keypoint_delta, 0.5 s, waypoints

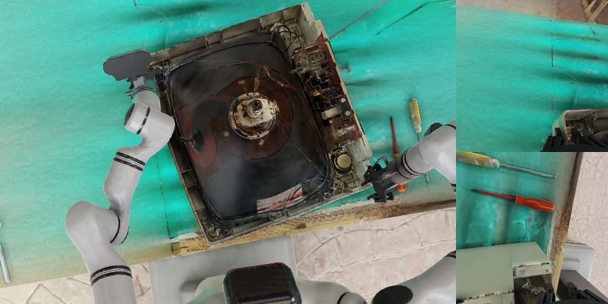R 433 1289 17, -13 96 -25, 34 -20 -92, 26. L -91 1344 299, -6 87 49, 96 -9 27, 19. Camera 1449, 8 99 8, 100 -8 0

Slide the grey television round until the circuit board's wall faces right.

R499512501499502504503500496 L491508500495499501504499502
